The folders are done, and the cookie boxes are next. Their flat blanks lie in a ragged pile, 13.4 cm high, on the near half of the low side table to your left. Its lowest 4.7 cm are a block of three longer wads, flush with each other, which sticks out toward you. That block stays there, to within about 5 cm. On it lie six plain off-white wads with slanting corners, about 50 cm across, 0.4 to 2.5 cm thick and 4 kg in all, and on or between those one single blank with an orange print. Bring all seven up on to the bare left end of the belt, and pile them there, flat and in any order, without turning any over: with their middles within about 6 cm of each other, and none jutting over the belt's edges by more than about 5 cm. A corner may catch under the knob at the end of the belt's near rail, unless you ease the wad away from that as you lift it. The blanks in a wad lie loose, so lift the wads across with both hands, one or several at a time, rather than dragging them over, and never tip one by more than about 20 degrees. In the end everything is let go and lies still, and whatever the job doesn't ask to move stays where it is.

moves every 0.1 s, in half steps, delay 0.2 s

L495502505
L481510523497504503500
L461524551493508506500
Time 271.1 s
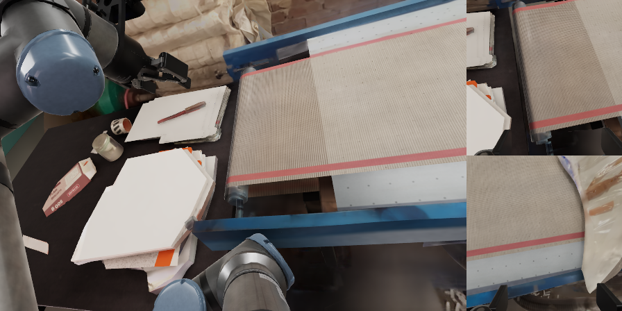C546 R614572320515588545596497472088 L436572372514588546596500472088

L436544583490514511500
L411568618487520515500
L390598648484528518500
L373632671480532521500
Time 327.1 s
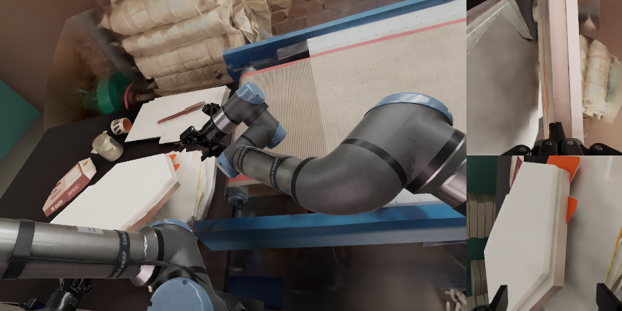C546 R395657402413547486546588509087 L314662329499523597496403523003

R504518501 L551502500495488497497
R504518501 L552502502495488495497
R504520501496498499500 L552502502495488495497
R504516501 L544502502495490497498
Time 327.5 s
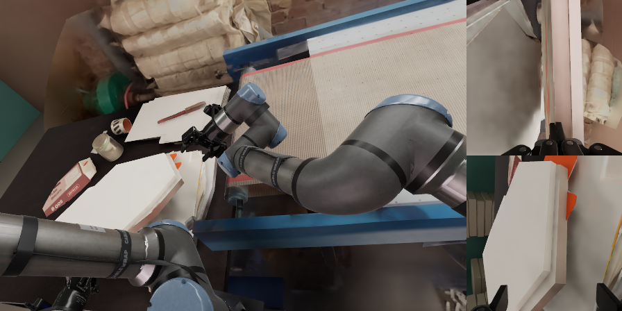C546 R395659402413547485546588509087 L320662328495525597495403525003

R504518499 L542502502497492497498
R504518499496498499500 L540502503498492499498
R502518500 L538502503500492498498
R502518500 L538502503500492498498
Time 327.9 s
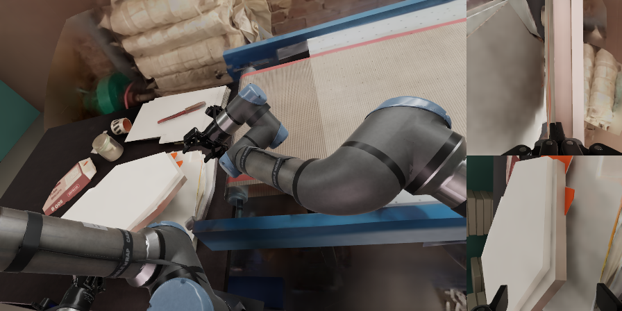C546 R396661402413547484546588508087 L325662329491527596493404526002

R502518500496498499500 L536502504500492498498
R502516500 L532502505500494498498
R502516500 L530502503500494498498
R500512500 L528502504500494498498
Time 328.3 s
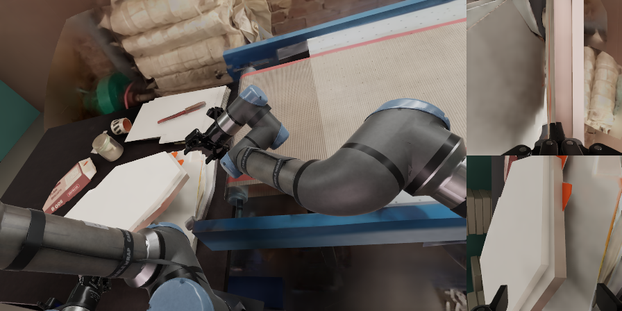C546 R396663402413547483547588507087 L329662329488528595492404527002

R500508500 L526502504
R500504498 L524502505
L521502503500496498498
L519502504
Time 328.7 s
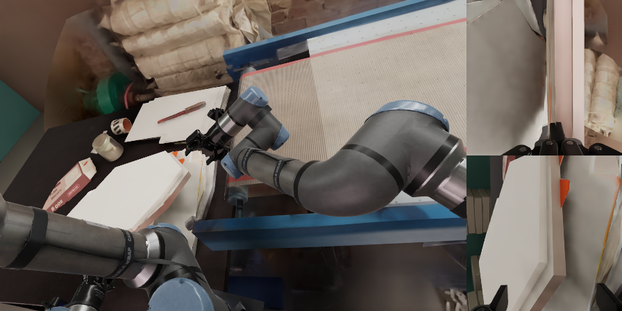C546 R396664402414547482547588506087 L332662329486528595491404527002

L517502504
L515502503501496498498
L515502503
L513502503
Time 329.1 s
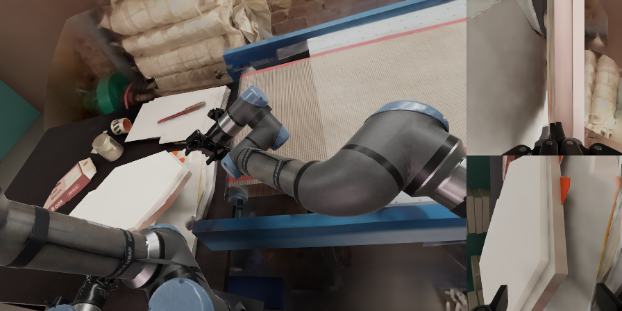C546 R396664402414547482547588506087 L334662329485528595491404527002

L513500503
L513500503
L511500503500498498498
L511502503
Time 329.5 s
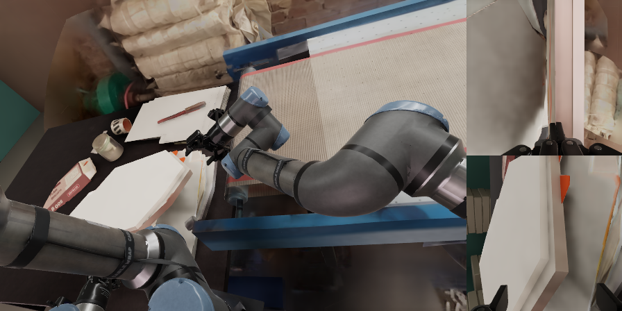C546 R396665402414547482547588506087 L335662329484528595490404527002

L511502503
L511502503500496498498
L513502503
L513502503
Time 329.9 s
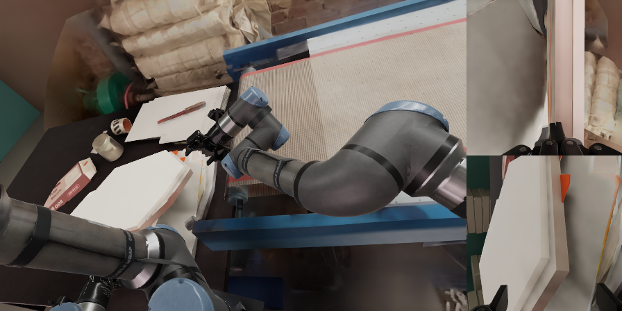C546 R396665402414547482547588506087 L336662330483528594490404527002

L511502503
L511500502
L509500502
L507500502
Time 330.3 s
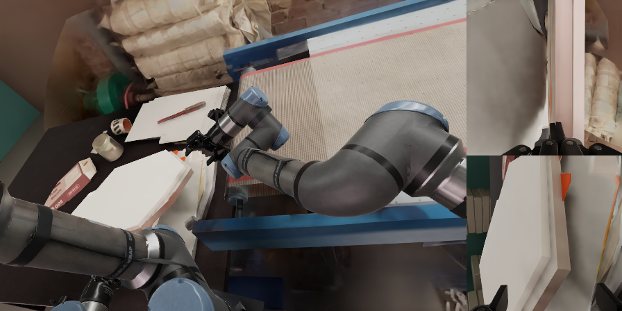C546 R396665402414547482547588506087 L337662330482529594490404527002

L505502503
L505502503
L505502503
L505502503
L502502501
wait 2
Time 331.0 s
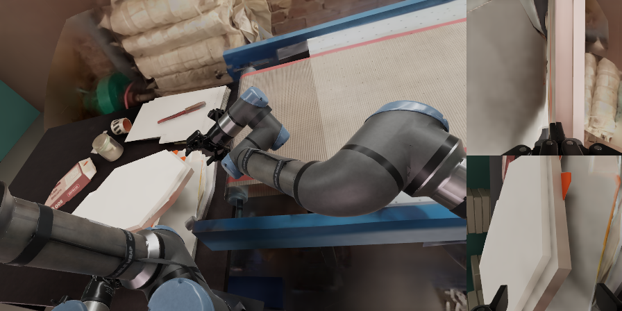C546 R396665402414547482547588506087 L338662330482529594489404527002

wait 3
R490506500502500500500
R479512499505500497500
R468518497509502496500
R462528497509504494500
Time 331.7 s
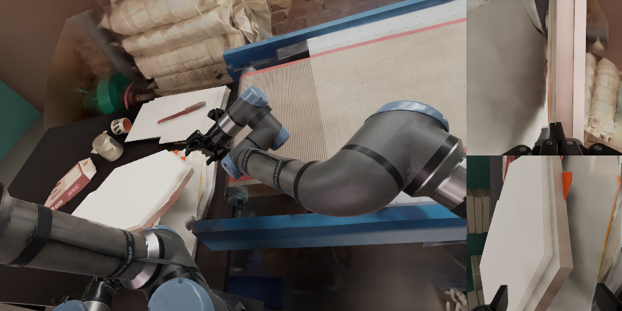C546 R396664402414547482547588506087 L338662330482528594489404527002

R460530495511504493500
R458530496511504493500
R458530496511504493500
R460530495511504493500
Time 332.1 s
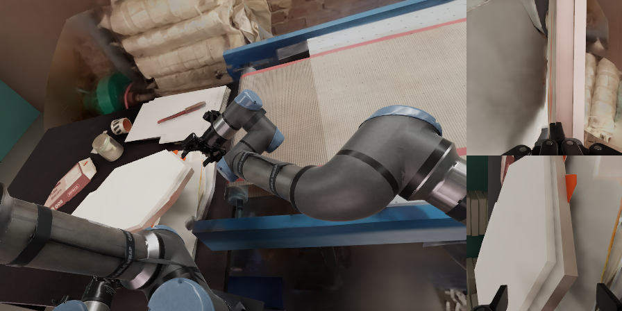C546 R392666402414549485549587509087 L338662330482528594489404527002

R462528497511504493500
R466526496509504494500
R468524497509504494500
R474522496507504494500
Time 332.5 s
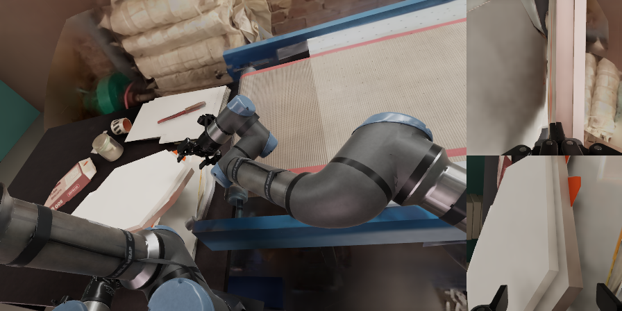C546 R387668402415552489551585513087 L338662330482528594489404527002

R477522497505502495500
R479522497
R481522496
R483522496
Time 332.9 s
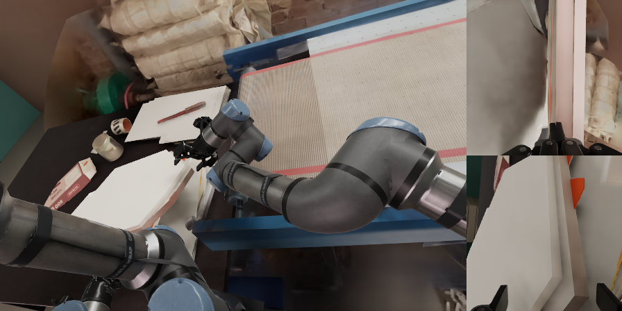C546 R383670401416554492553584515087 L338662330482528594489404527002

R485520497
R487520497
R487518497
R489518498
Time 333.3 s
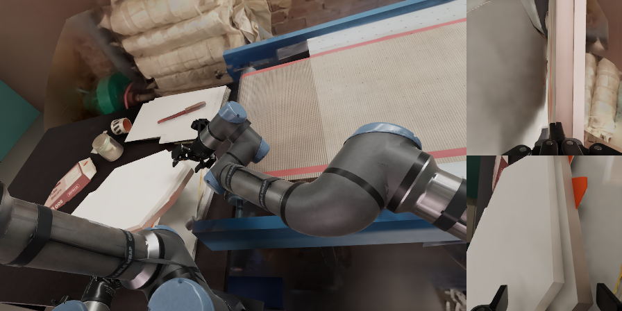C546 R381671401417555492553583515087 L338662330482528594489404527002

R489518498
R491516498
R493516498
R493516498
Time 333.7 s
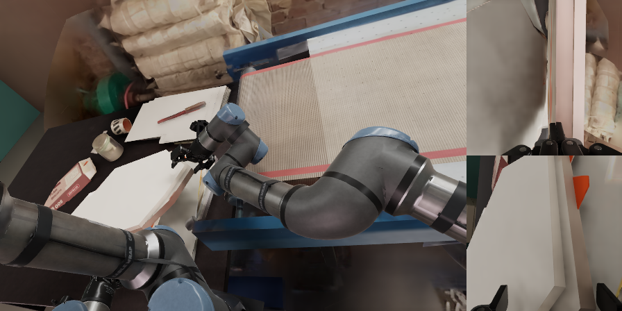C546 R379672401417555492553583515087 L338662330482528594489404527002

R495514497
R495514497
R495514497
R493514498
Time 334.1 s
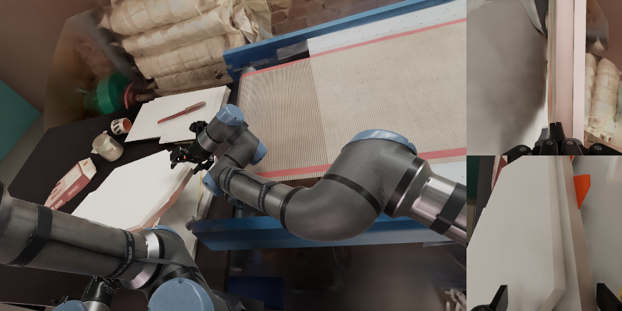C546 R378673401417555492553583515087 L338662330482528594489404527002

R493514498
R493514498
R494514499
R496516499
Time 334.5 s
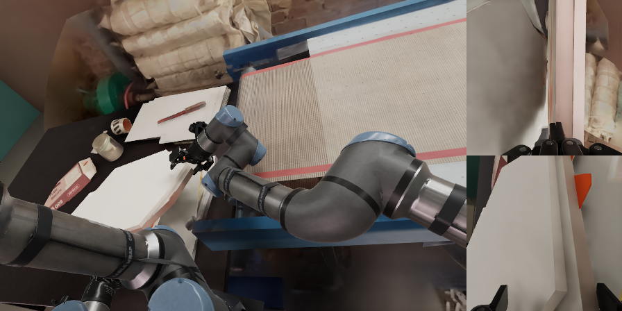C546 R378674401417555492553583515087 L338662330482528594489404527002

R496516499
R496514499498500500460
R498512499498500500460
R500512498498500500460
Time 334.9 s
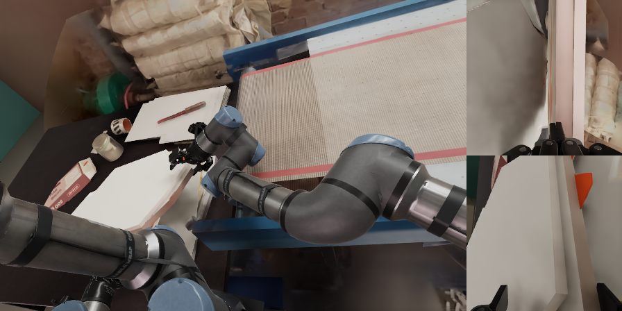C546 R377674401417555492553583515087 L338662330482528594489404527002

R500510498
R500510498500500498460
R500508498500500498460
R501508498500500498460
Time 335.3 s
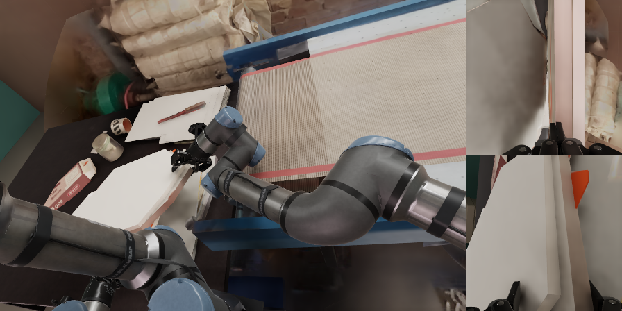C546 R377675401416554492553583515066 L338662330482528594489404527002

R501508498500500498460
R501508498
R501508498
R500508498
R500506498
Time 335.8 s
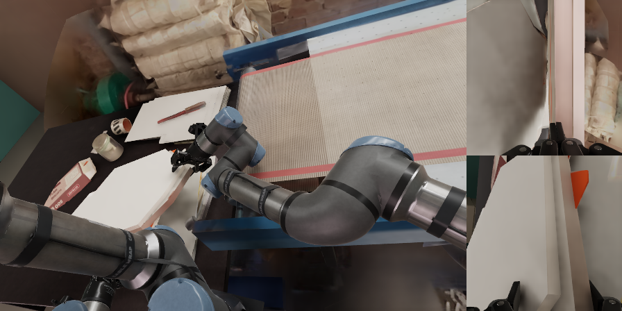C546 R377675401417555492553583515066 L338662330482528594489404527002

R500506498
R500506498
R500506498
R500506498
R500506498
R500506498
R500508498
R500508498
R499508496502500500490 L501506498504498499498
R499508496504498499490 L503512497
R499508496508498498490 L505524495510498498498
R501508496510498498490 L504532493512498497498
R499508494513496495490 L504538491514498497498
R499508494513496495490 L506542490516496496498
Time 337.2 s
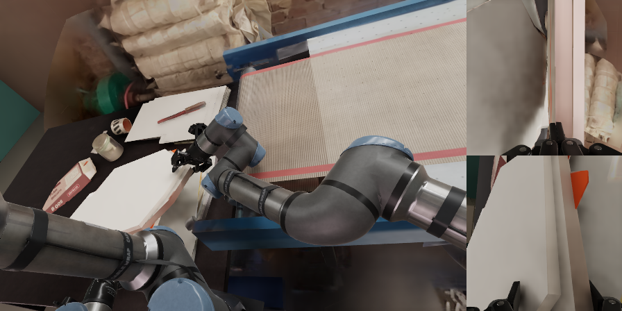C546 R377675401417555493553583516066 L339664330482527595488404525002

R499506494515496494490 L506544490516496496498
R499508494515496494490 L506546490516496496498
R499508494516496496490 L506546492514496497498
R498508492516496496490 L506546492514498497498
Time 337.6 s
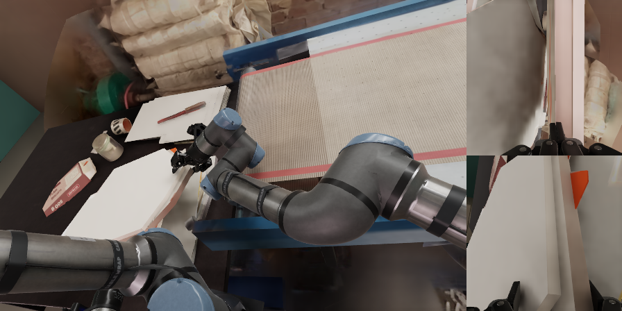C546 R377675401418557495554581521066 L339668329481521596487403519002

R498508492516496496490 L506546492514498497498
R498506492516496496490 L507546494516498496498
R499506494513496495490 L507546494516498496498
R499506494513496495490 L509546496516496496498
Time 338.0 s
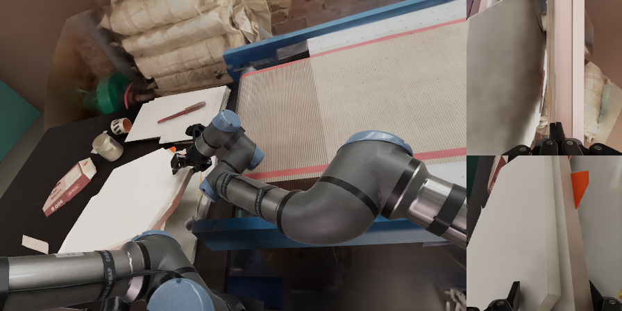C546 R377676401419558498555579527066 L340674328480516597485402513002

R499506494513496495490 L509546496516496496498
R501506494516498496490 L510546498516496496498
R499504494514498497490 L510542498514498497498
R499504494514498497490 L508538498512498497498
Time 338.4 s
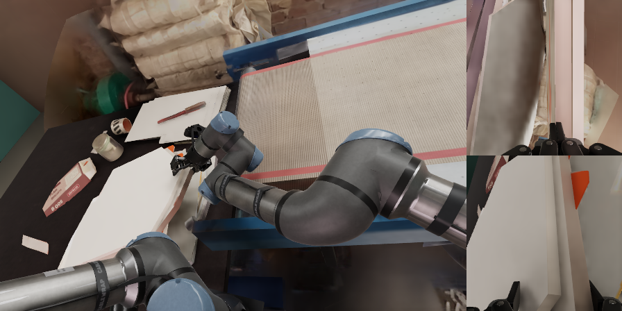C546 R377677400420560500556576532066 L341679327479510597483402507002

R499504496510498498490 L507526502510500498540
R499502496506498499490 L505518505506500499540
R499502496 L503510503504500499540
L502506500502500500540
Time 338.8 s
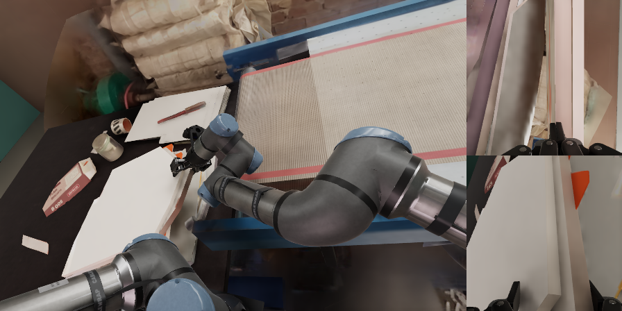C546 R377677400420560503557574537066 L342684327478505597482402501002

L503502485500500500540
L506500474500500500534
L505500470500500500524
L507494468500500500524
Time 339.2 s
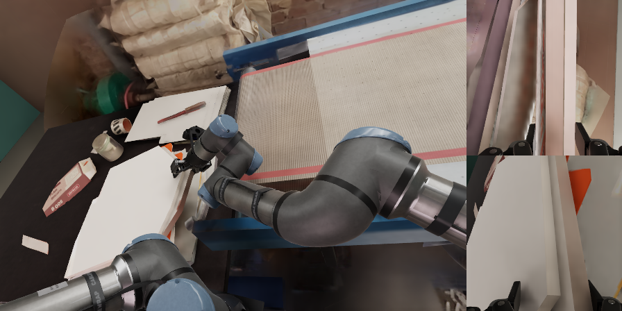C546 R377678400420561503557573538065 L342685327478504597482402500042

L507488468500500500512
L507484468
L505482470
L506482472
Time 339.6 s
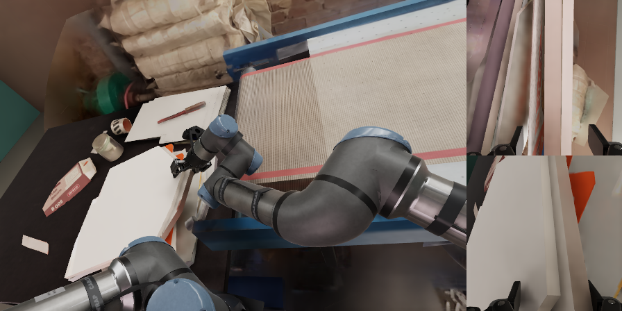C546 R377677400421561503557573538065 L343684323478504597482402500067

L505486478
L504484485
L503484489
L502482491
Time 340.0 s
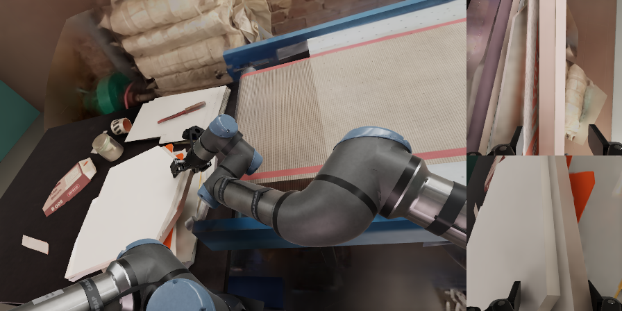C546 R377677400420561503557573538065 L343682320478504597482402500067

L502482493
L501482494
L501482494
L501484496
